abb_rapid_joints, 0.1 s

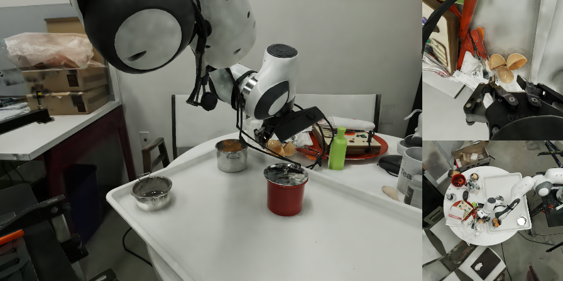R joints -12 88 32 -51 -21 156 -74, 830 131 41, 37 33 -87, -92 29 -28, 63. Camera 158 -363 403, 59 70 -39, 75 -66 -6
MoveAbsJ [-11.7,88.2,31.6,-51.4,-21.0,156.5,-73.5], vmax, fine, tool0;
g_MoveTo 62.5;

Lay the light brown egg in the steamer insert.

MoveAbsJ [-10.2,92.3,32.0,-45.5,-18.5,155.8,-77.3], vmax, fine, tool0;
g_MoveTo 62.3;
